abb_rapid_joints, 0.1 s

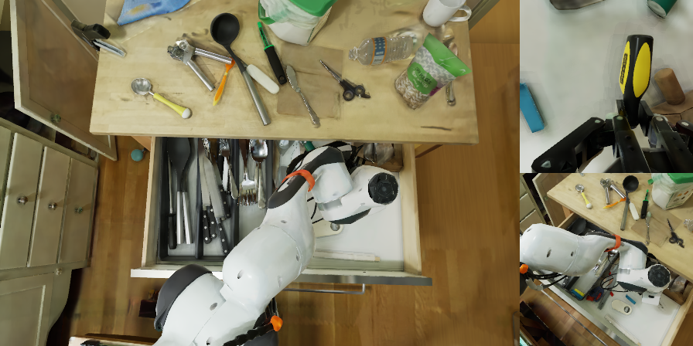R joints -24 60 -18 -76 38 140 47, 633 -452 63, 25 2 -97, 92 -31 23, 21. Camera 412 -212 1127, 19 2 -98, 10 -100 0
MoveAbsJ [-24.3,60.1,-17.6,-75.6,38.5,140.5,46.6], vmax, fine, tool0;
g_MoveTo 20.9;

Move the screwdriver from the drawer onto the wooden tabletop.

MoveAbsJ [-23.3,55.6,-18.5,-80.9,37.7,139.8,46.4], vmax, fine, tool0;
g_MoveTo 0.3;
